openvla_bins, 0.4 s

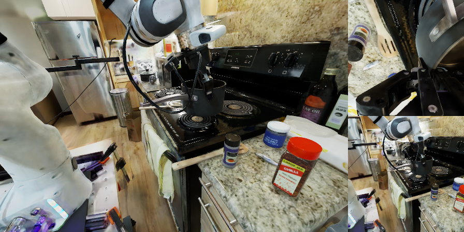R 126 -71 483, 37 80 47, -4 -50 87, 6. Camera 356, -7 -89 -45

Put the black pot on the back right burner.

154 120 141 125 104 115 1
